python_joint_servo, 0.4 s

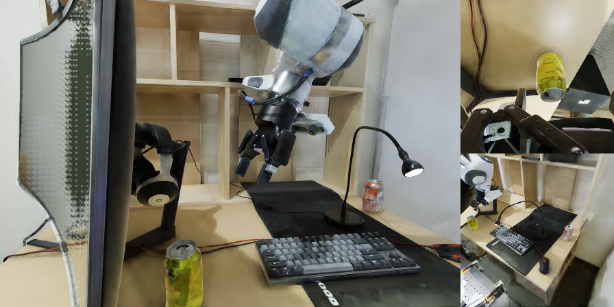R joints 21 3 5 -130 35 130 -102, 439 306 230, -15 41 -90, -97 -25 5, 88. Camera 23 414 351, 97 -16 -15, -16 -99 1
arm.servo_j([0.360, 0.056, 0.086, -2.264, 0.604, 2.261, -1.787])
arm.gripper.move(0.088)

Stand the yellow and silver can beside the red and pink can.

arm.servo_j([0.421, 0.136, 0.160, -2.279, 0.747, 2.425, -1.842])
